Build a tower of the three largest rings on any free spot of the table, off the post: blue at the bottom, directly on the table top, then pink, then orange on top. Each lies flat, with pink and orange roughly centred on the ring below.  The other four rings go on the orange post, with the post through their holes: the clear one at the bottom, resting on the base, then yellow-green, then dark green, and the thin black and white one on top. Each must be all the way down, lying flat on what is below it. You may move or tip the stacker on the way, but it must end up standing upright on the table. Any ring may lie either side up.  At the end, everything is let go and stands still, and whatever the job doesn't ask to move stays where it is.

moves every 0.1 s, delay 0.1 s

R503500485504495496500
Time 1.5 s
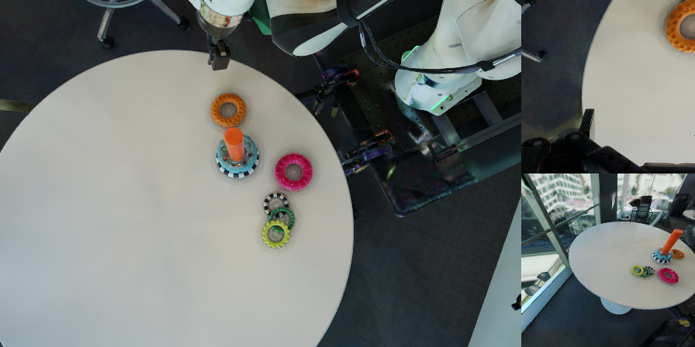C580 R473707356475596512521518404088e600602360

R505500471507490491500
R505500470508490491500
R503498465510488489500
R503498464512486488500
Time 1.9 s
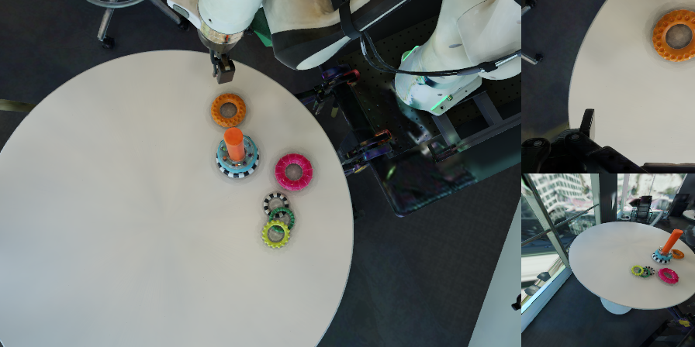C580 R475707347481597516531521407088e598602358

R501498472510489489500
R501498468511487488500
R501498466512486487500
R500498473510488489500
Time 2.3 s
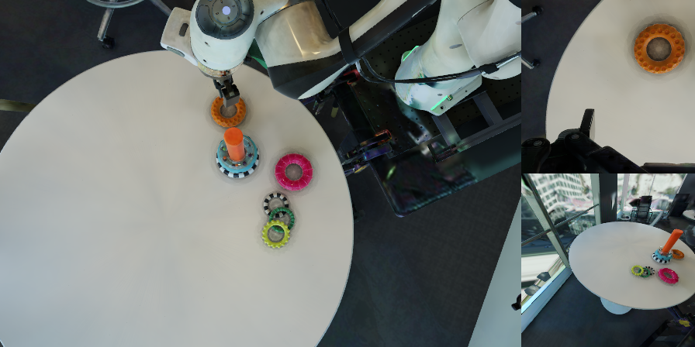C580 R478707335490597524546526415087e592603355

R500498468511487488500
R501498466512486487500
R500497473510488489500
R499497467511487489500
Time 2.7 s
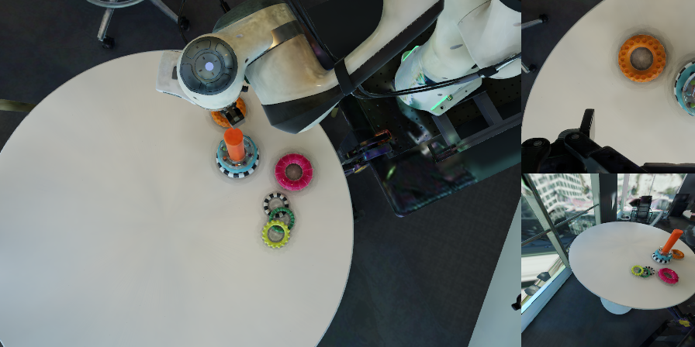C580 R480707326496595531558528423088e587605351

R500497465512486487500
R499497472510489489500
R499498467511487488500
R499499465512486487500
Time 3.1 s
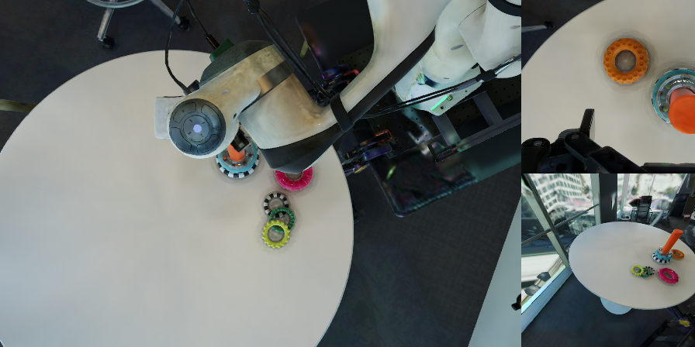C580 R481707316502592540569528433088e580607345

R498499473510488489500
R497505472511487488500
R497511473512486487500
R497522477514484485500
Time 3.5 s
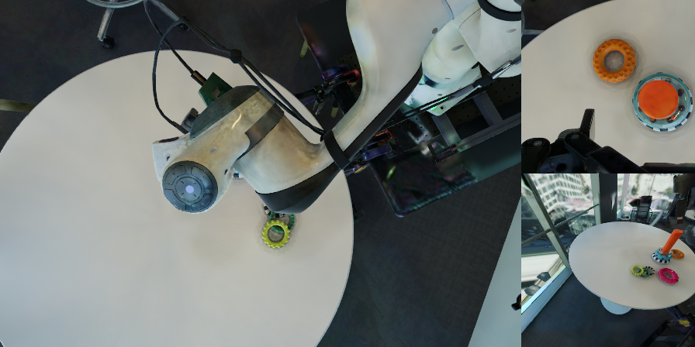C580 R483709307506587549581525446088e572612339

R497532478515483484500
R495541484515482483500
R494545488515483483500
R493534493511487487500
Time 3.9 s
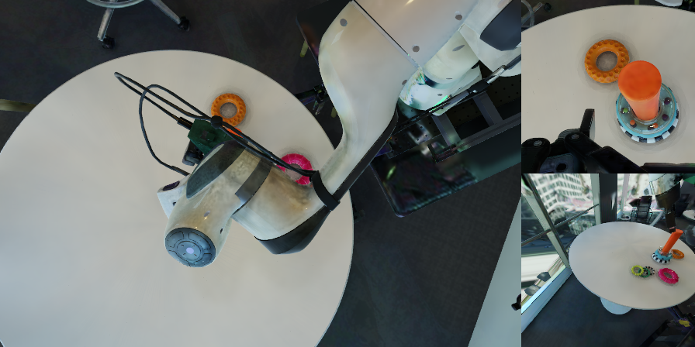C580 R484720301509578562592518465088e563620331

R493531494511488488500
R494525495510488489500
R495523494509489490500
R496515495507492493500
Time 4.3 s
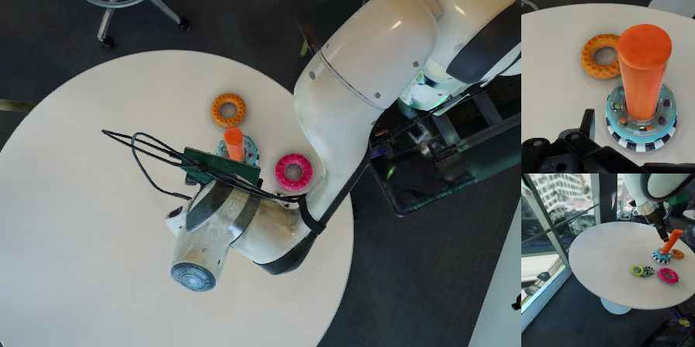C580 R484731300509571570597510477088e556628324

R496513495507493494500
R496510497506493494500
R496509497506494494500
R497508497505495495500
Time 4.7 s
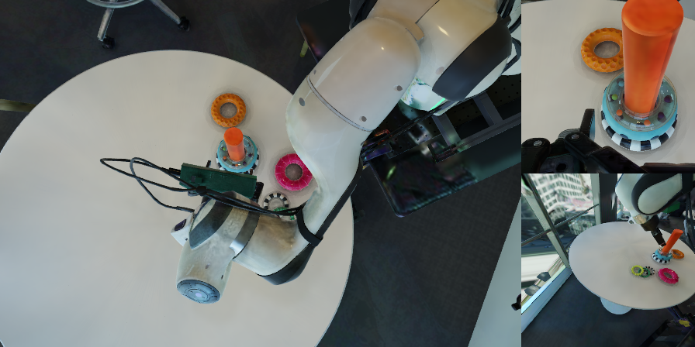C580 R484737299508567574599505484088e554633321

R497507498505495496500
R497505498505495496500
R497504498505496496500
R497504498504496496500
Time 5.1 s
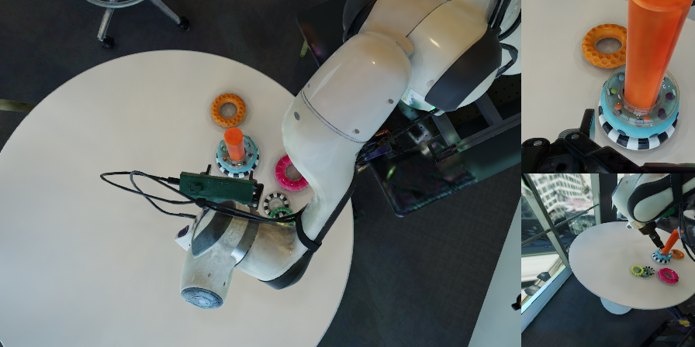C580 R484740298508564576599502488088e552636319

R497503498504496497500
R497501499503497498500
R497498499503498498500
R497496500
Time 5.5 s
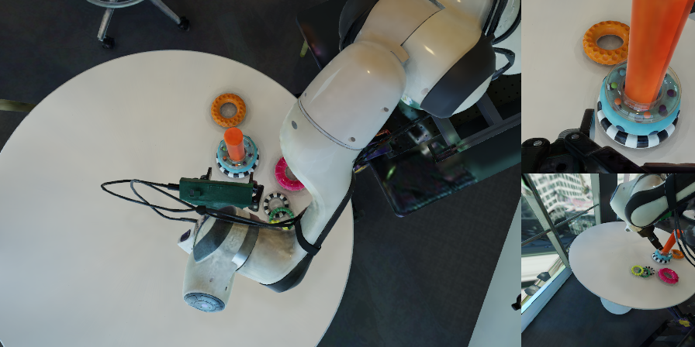C580 R484742298507563577600501490088e551638318

R497495500
R497495500
R497495500
R498497500
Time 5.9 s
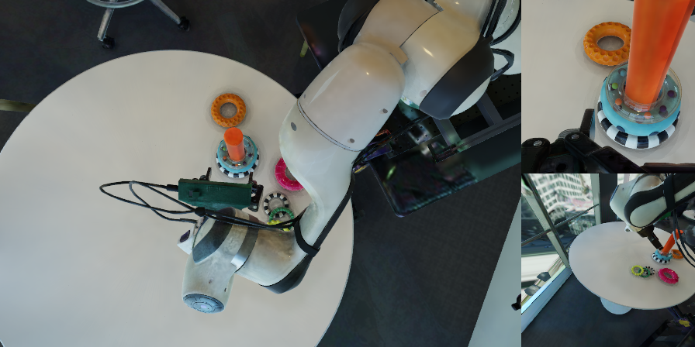C580 R483741298507562578600500491088e551638317

R499498500
hold
hold
hold
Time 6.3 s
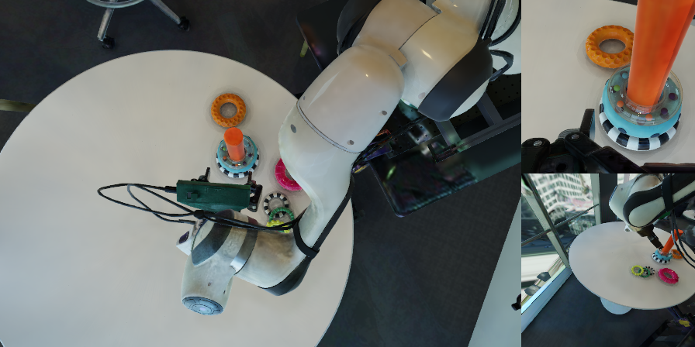C580 R483741298507561579600500491088e551639317

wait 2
R503509511
R506518522
R507522528
R507526531
R506524530
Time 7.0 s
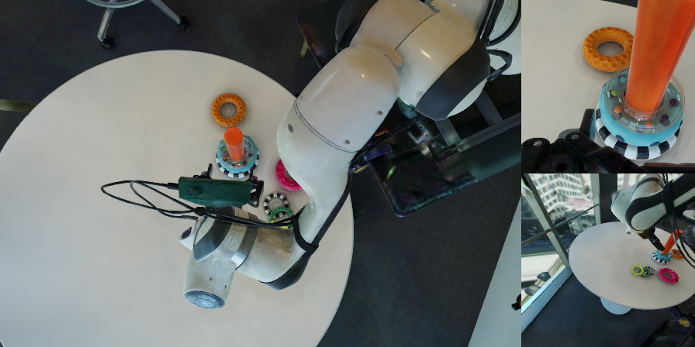C580 R484745303508560580600497492088e550639318

R506520527498501503500
R506514522498501503500
R505510518497501504500
R505507516497500504500
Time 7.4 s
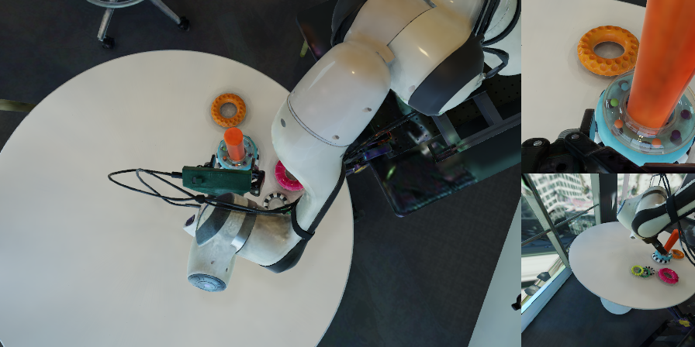C580 R485751308509559580600497491088e549639320

R504505515497500504500
R505504515498500503500
R505505515498501503500
R504505514497501503500
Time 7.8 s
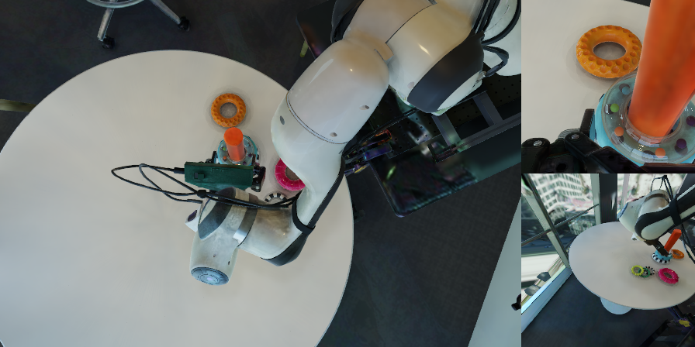C580 R485753311508559580600497492088e549638320

R504505514497501504500
R503503511497501504500
R504501509497501504500
R504500507497501503500
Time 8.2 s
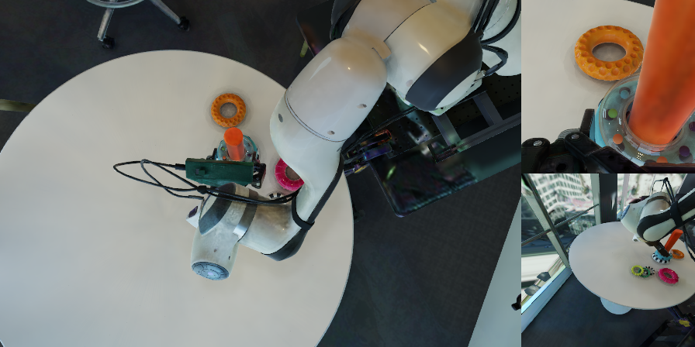C580 R485754313509559580600497491088e548638321

R503499507497501503500
R503499507498501503500
R503500506498501503500
R504500506498500503500
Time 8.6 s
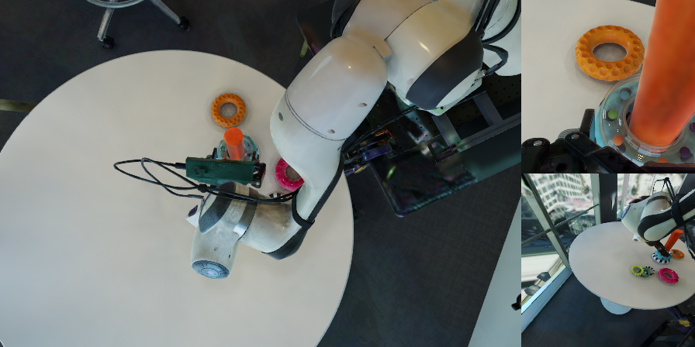C580 R485754313508560579600499491088e549637321

R505500505
R505500504
R503501502
R501501501
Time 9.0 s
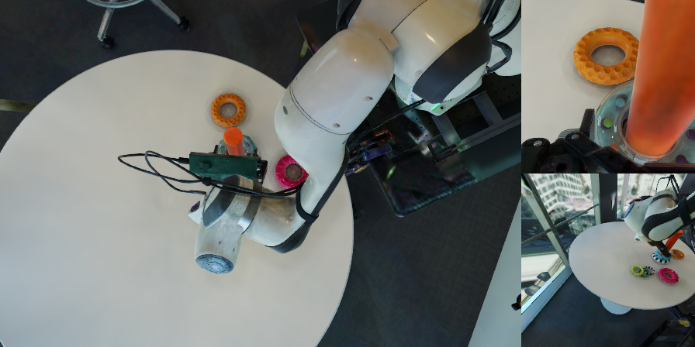C580 R486754314507562578600500491088e550635322

hold
R499501499
R498501499
R498501499
R498501499
R498501499
R498501499
R499501498
R499501498
R499501498500500499460
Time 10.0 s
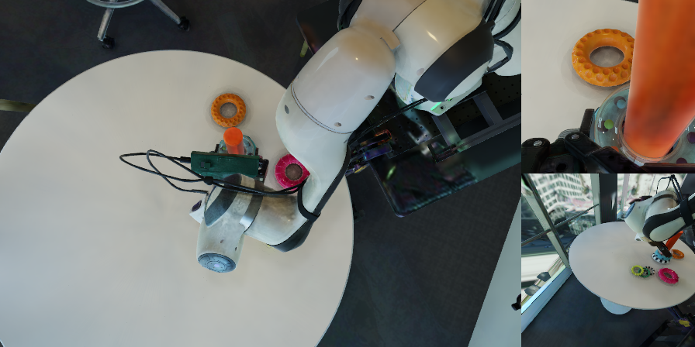C580 R486754315507562579600500491088e550634323

R499501498500500499460
R499501498500500499460
R499502499500500499460
R499501499500500499460
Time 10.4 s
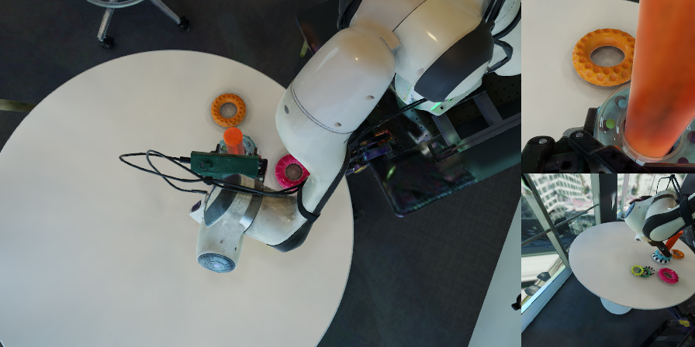C580 R486754314506562578600501491083e550634323

R500501499500500499460
hold
hold
hold
hold
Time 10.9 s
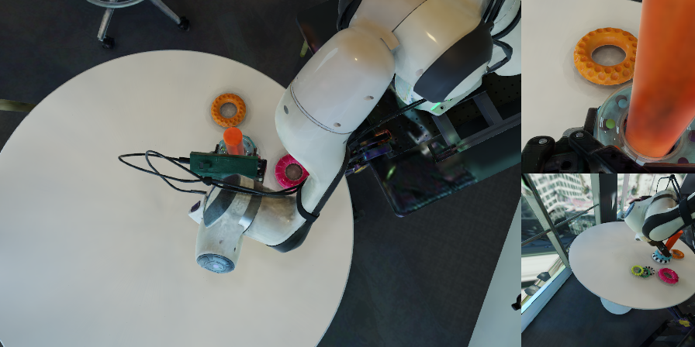C580 R486754314506562578600500491083e550635323

R501493501
R502485501
R502471502
R502457502
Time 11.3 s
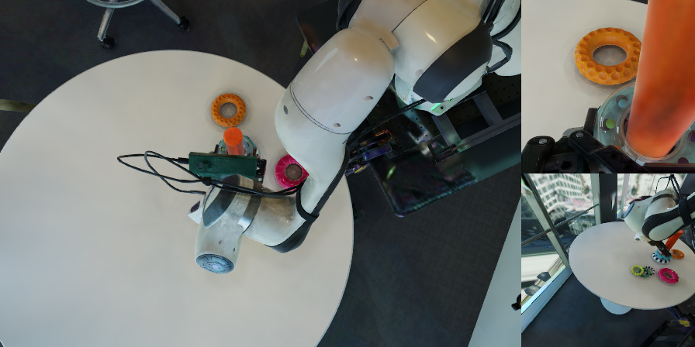C580 R485753314507562579600500492083e551634323

R504443502
R505435502
R507432502
R509432502
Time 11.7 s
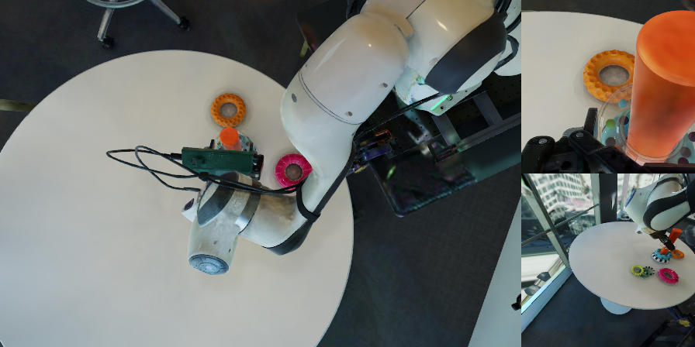C580 R484737314506561579600500492083e555628325

R510431502
R510430502
R502432503
R494435503499499500490
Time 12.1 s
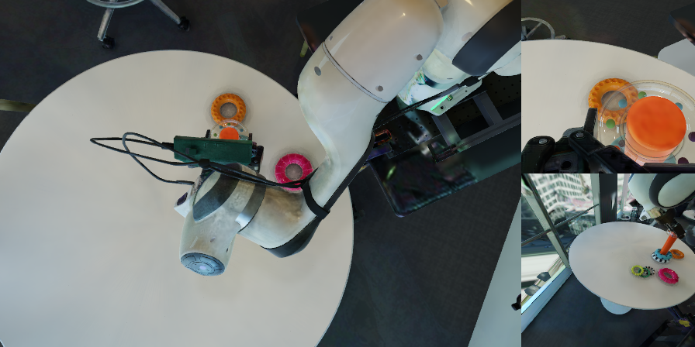C580 R483720315506561579600500492083e559623328

R481454504499497500490
R469472506500496500490
R459485509501495500490
R467493509502496500490
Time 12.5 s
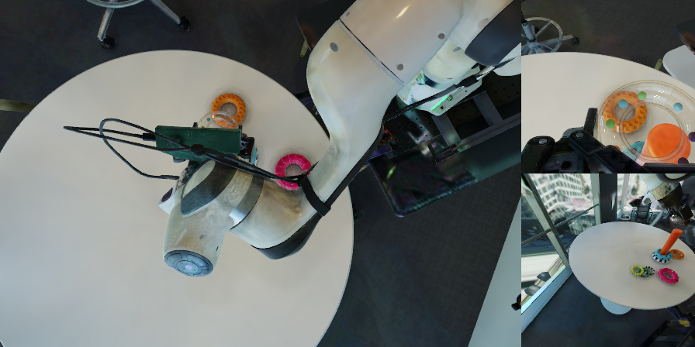C580 R476709315503562578600500496083e560622329

R463500507501496500490
R459503505501495501490
R452504504500493501490
R461502503500494501490
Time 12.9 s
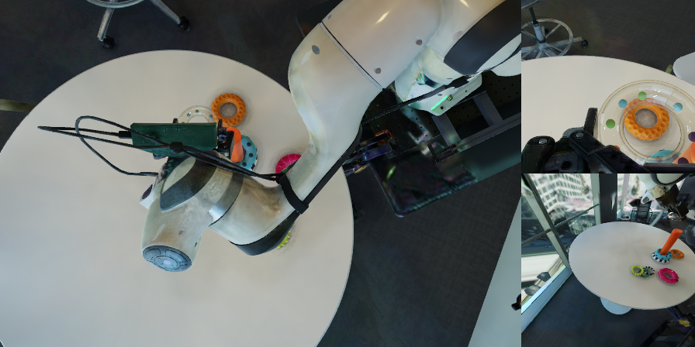C580 R466711317500561579600499501083e556626328

R467513503500494501490
R472524502500494501490
R472533502500492502490
R479525502500494502490
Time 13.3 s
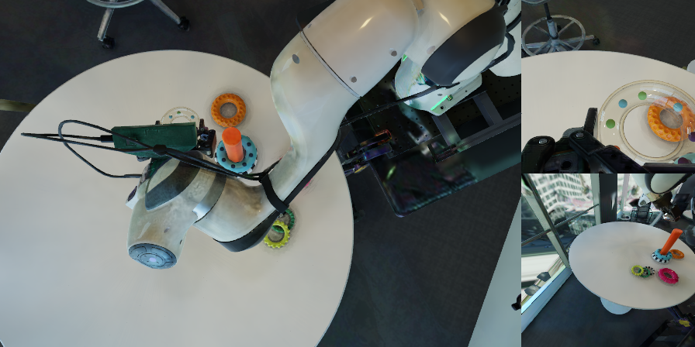C580 R458717317496561579600499506083e552631327

R482528502500494501490
R483530502499494501490
R482535502499493502490
R486527503500494502490
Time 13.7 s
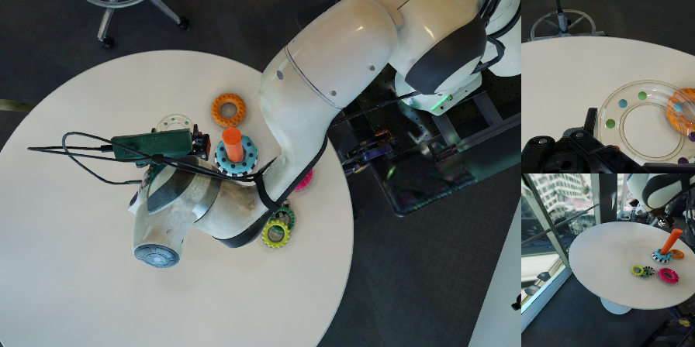C580 R453728317492562578599498512083e548635325

R487530503500494502490
R487532503500494502490
R486537503499494502490
R489528503499495503490
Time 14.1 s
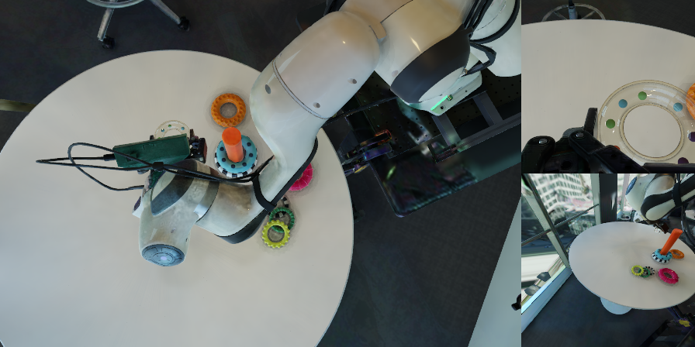C580 R450739317488561578598497518083e545640324

R489531504499495503490
R488533503499495503490
R488535503499495503490
R490529503499497503490
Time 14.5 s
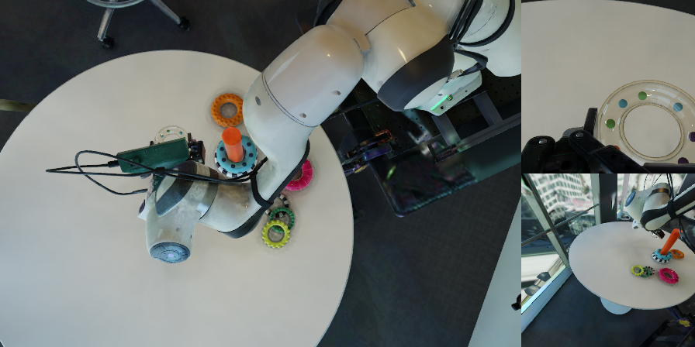C580 R447750318484562577597497523083e542644323

R492526502499498504490
R493521500499499504490
R493518499499499504490
R493515499499500504490
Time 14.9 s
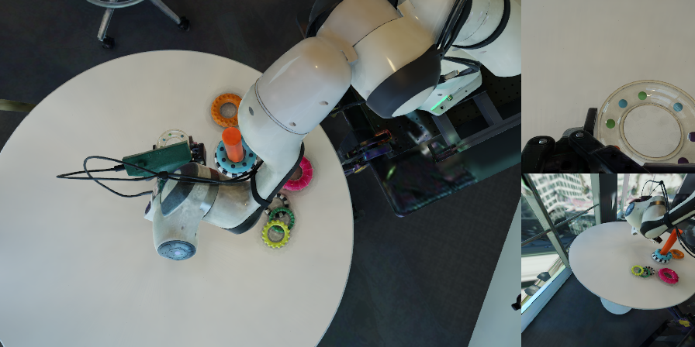C580 R447759319482562577597496525083e540649323

R493512499499500504490
R493509499499500504490
R493507499499500504490
R494506499499500504490
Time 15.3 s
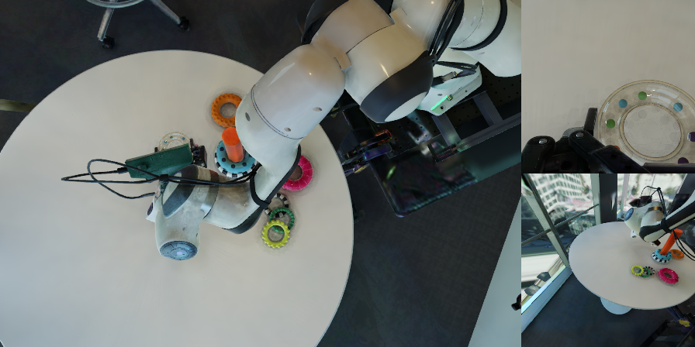C580 R446764319482562577597496525083e539652322

R494506499499499504490
R494506499499499504490
R495503499500500504490
R495500500500500504490
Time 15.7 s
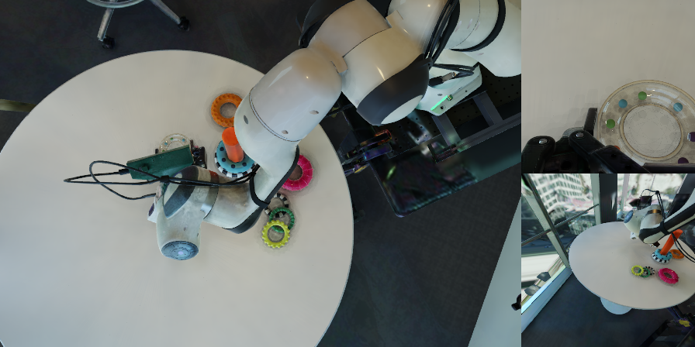C580 R446766319482562577597497526083e538653322

R495498499499500503490
R496498500499500503490
R497498499499500503490
R497498500499500503490
R497498500
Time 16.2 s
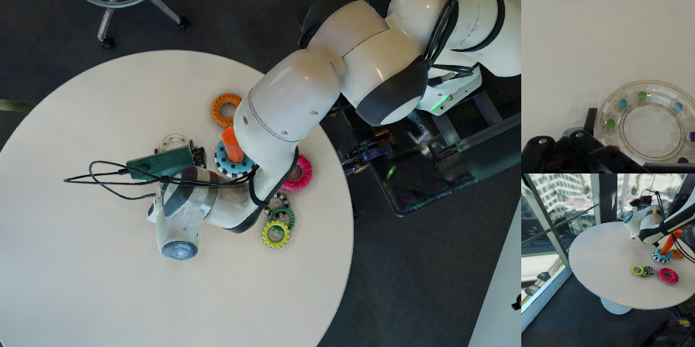C580 R445766318481562576597498525083e538654322

R498498500
R500498500
R501498500
R502498500
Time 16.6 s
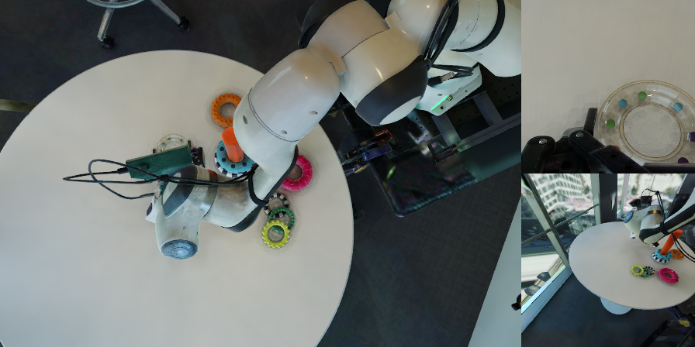C580 R444766318480562576597500525083e538654322

R502498500
R502498501
R502498501
R502498501
R502499501
R502498501501500500514
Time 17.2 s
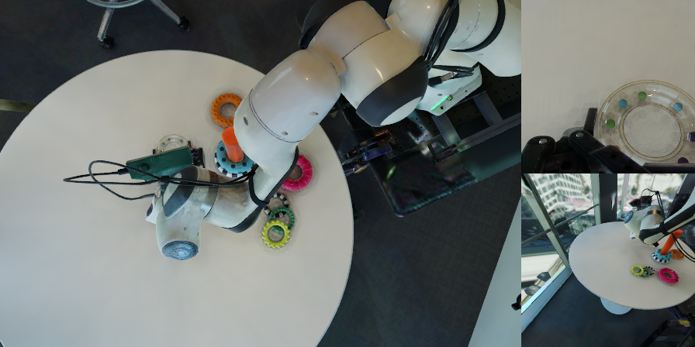C580 R444766318480562576597500525083e538654322

R502498501500500500505
R501498501500500500505
R501498500
hold
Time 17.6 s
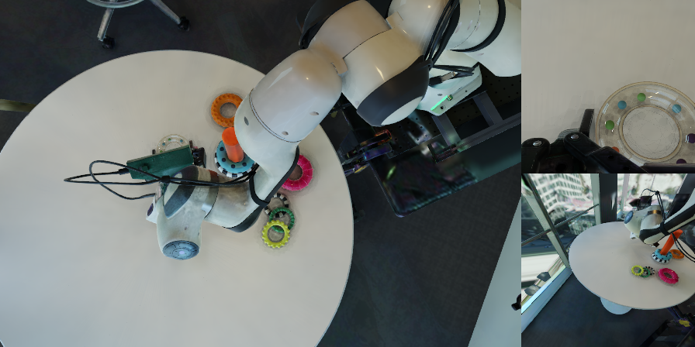C580 R445766318480562576597500526088e539653322

hold
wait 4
R501496494
R503492488
R506483477
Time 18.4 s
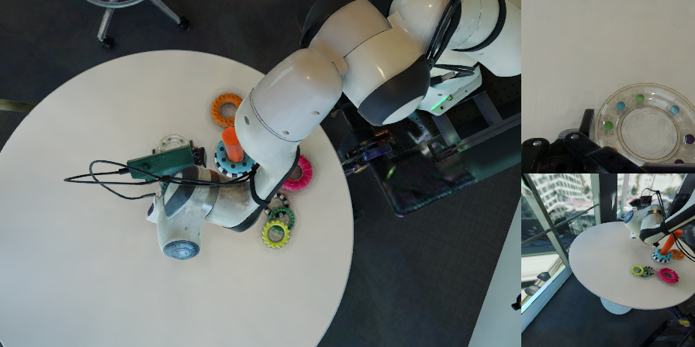C580 R445765318479562576597500526088e539652321

R509475469
R513474473496506495460
R517476479491512491460
R516482491487515487460
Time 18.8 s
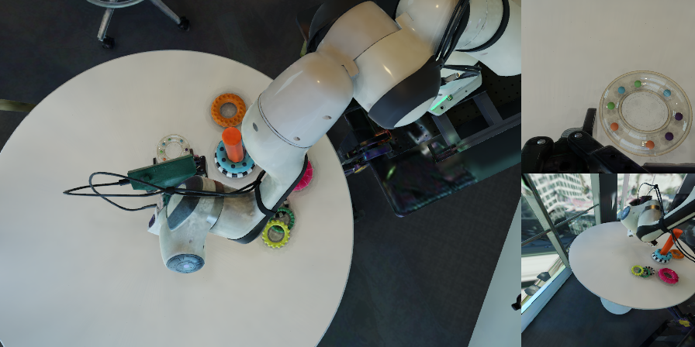C580 R448759310481564575597501524075e541650320

R514487500484516485462
R512491506483517484472
R513494507482517483481
R514494504482516483490
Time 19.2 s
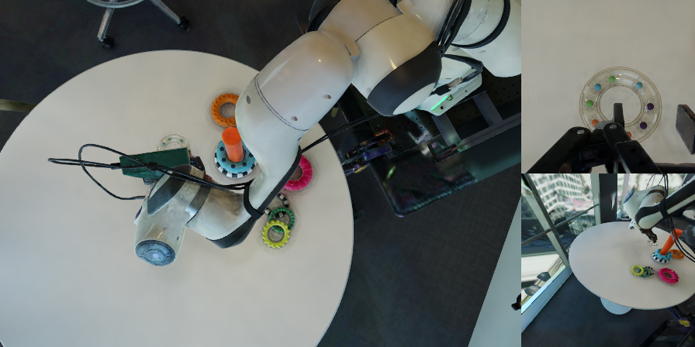C580 R452755311501575566599492508037e540647325

R514494501482516483500
R515493499481515483500
R515492498481515483500
R514492499481515484500
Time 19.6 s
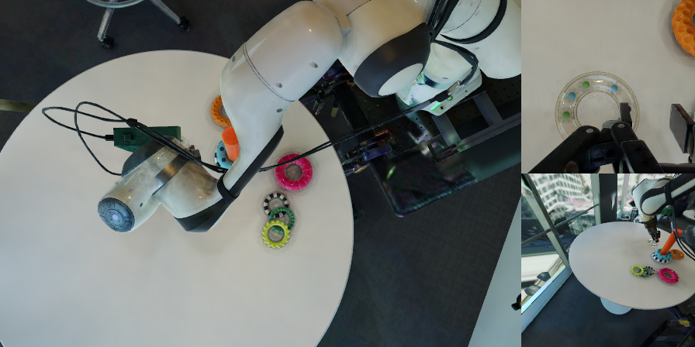C580 R456754313521584551598479494036e537647332

R514491499481515484500
R513492499480515484500
R513492499480515484500
R513492499479514484500
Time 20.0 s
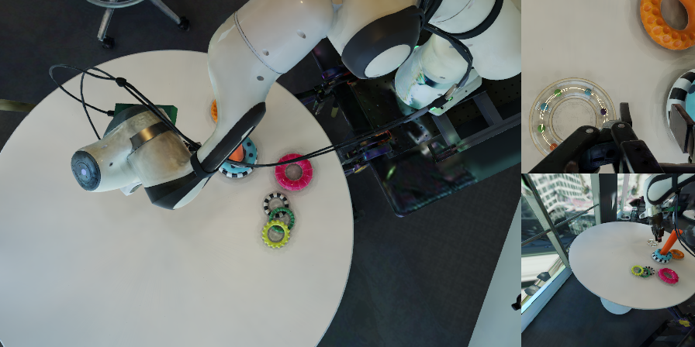C580 R460752315538587532592466482036e534646339

R512493498479514484500
R512494497479514484500
R511494497478514485500
R509496497479514486500
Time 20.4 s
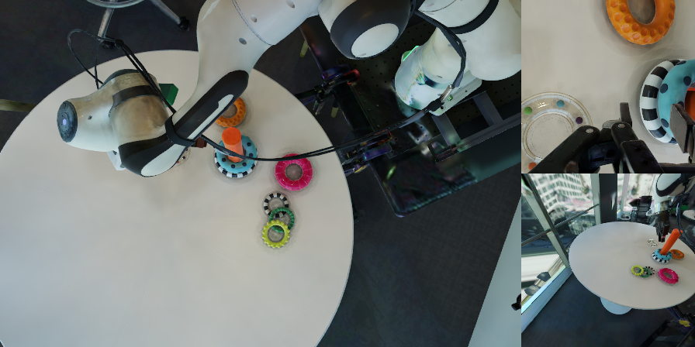C580 R465750316553584510583451475036e533647347

R508497497480512487500
R506497497482510488500
R506497495483509489500
R506497495483509490500
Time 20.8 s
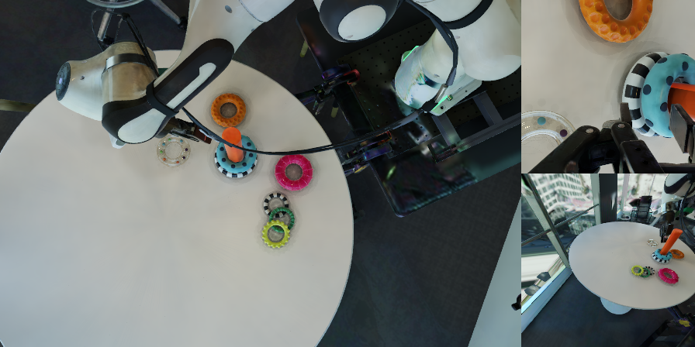C580 R468750318561579492574439471036e531648354

R506496495483509490500
R503495496486506492500
R502495496489503495500
R500495494491500497500
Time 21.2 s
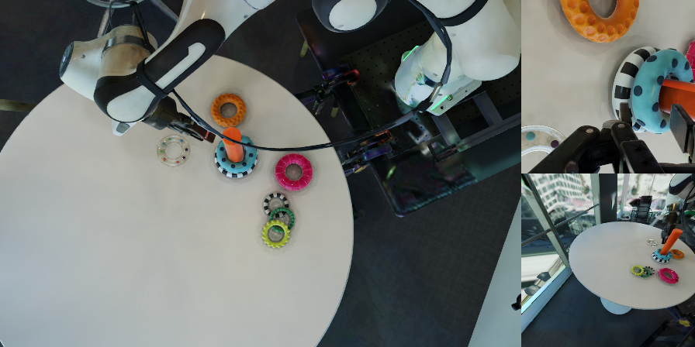C580 R469750319565573480567432470036e530650358

R499494492493499498500
R499494493493499498500
R499495494493499498500
R498496497494499498500
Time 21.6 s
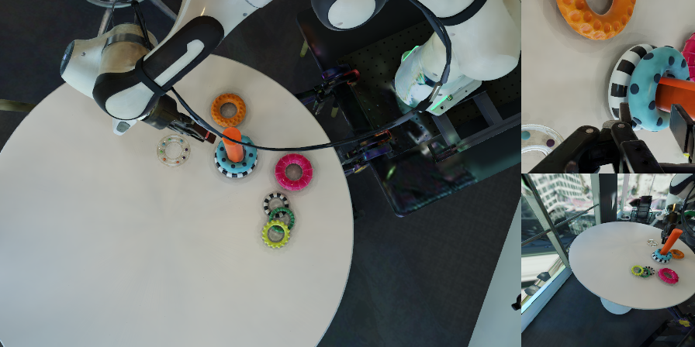C580 R470749317566572478567431473036e530650359

R496498499496500499500
R496499500
R497500499
hold
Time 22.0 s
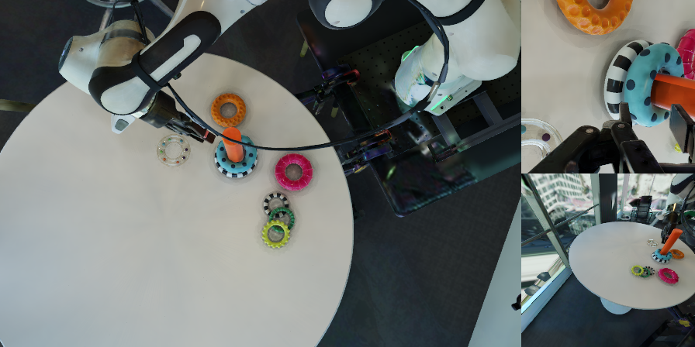C580 R469749317566570475566429475036e529652360

hold
hold
hold
hold
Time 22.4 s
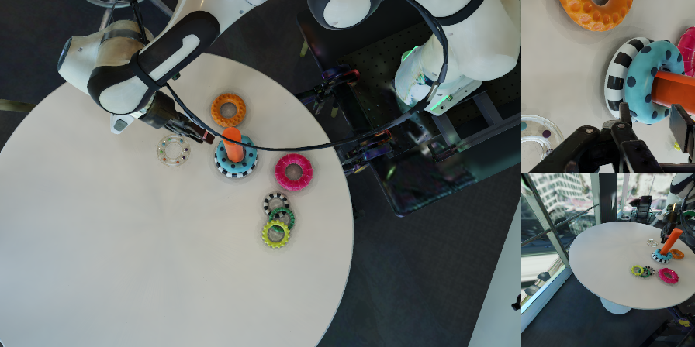C580 R469749316567570475566429476036e529652360

hold
R507507499
R511513497
R515517496
R514518495
R513516496
R511513496
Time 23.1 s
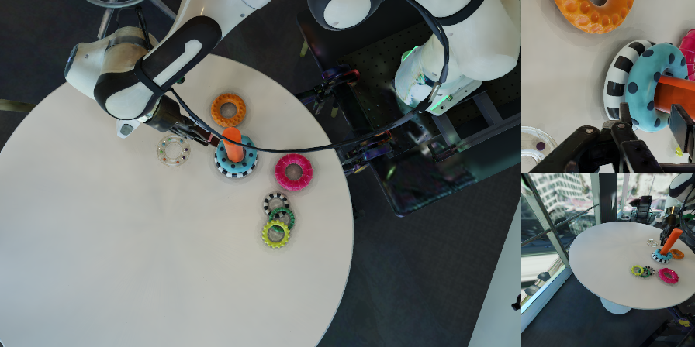C580 R472753315568569476565428476036e529652360

R510511497
R510509497
R510508498
R510507498
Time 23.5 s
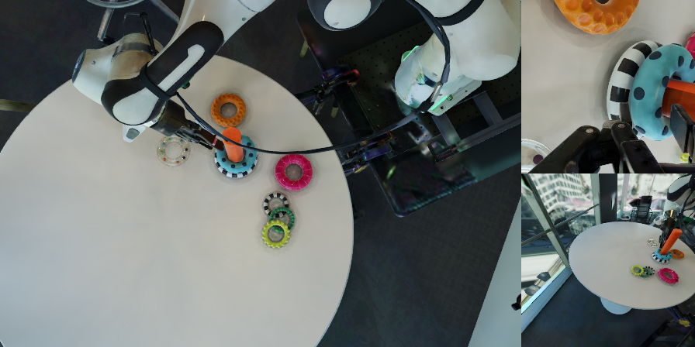C580 R474756314568569476565428476036e529652359

R510505498
R508503499
R506500500
R505499501
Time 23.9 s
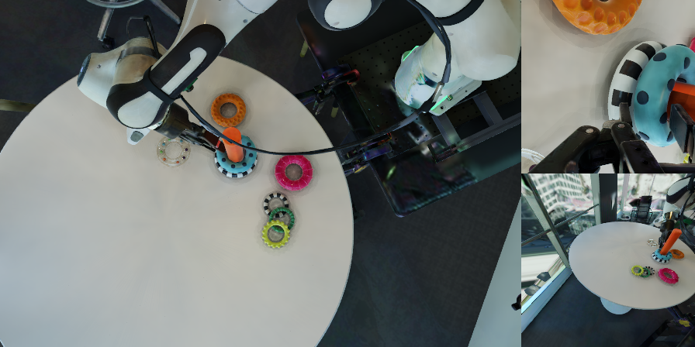C580 R476758314568569476564427476036e529652359

R504499501
R504499501
R505499501
R507500502
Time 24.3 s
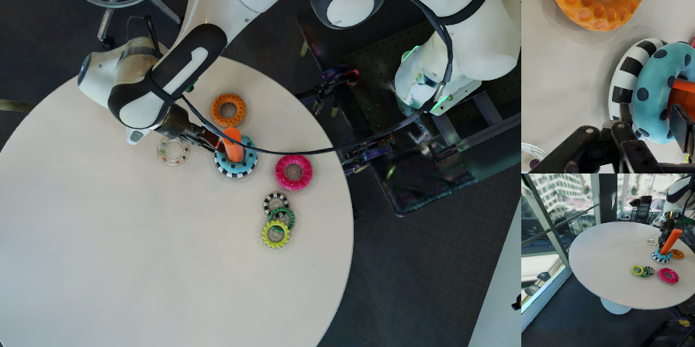C580 R475757313566571475566429475036e530650359

R506502503
R504503503
R502503502
hold
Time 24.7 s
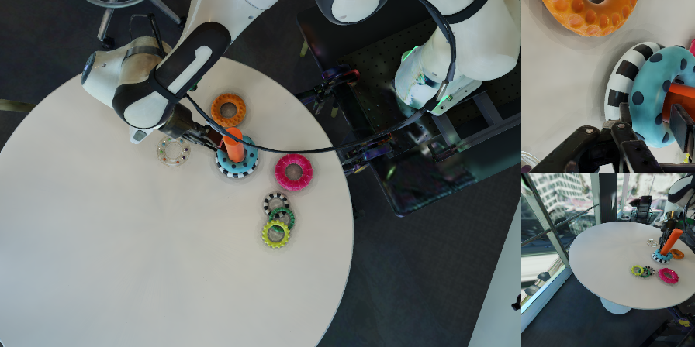C580 R477757314566571476566429475036e531648360

hold
R498500499
R498500499
R498500499
R498500499
R498500499
R498500499
R498500499
R498500499
R498500499500499500464
